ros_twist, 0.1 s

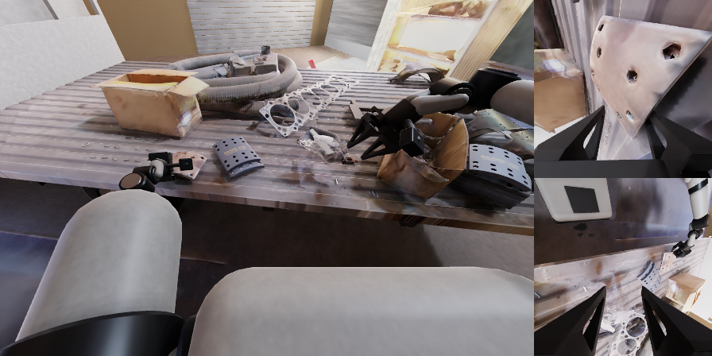R 438 -174 255, -2 58 -82, 15 81 57, 51. L 597 443 46, 71 13 -69, -68 -11 -72, 57. Base. Camera 65 61 536, 70 0 -72, 0 -100 0

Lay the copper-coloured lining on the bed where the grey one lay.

right_twist: {linear: {x: -0.125, y: -0.070, z: -0.012}, angular: {x: -0.91, y: 0.03, z: -0.06}}
right_gripper: {position: 0.057}
left_twist: {linear: {x: -0.072, y: -0.006, z: 0.011}, angular: {x: 0.03, y: -0.02, z: 0.00}}
left_gripper: {position: 0.058}
cmd_vel: {linear: {x: 0.000, y: 0.000}, angular: {z: 0.00}}
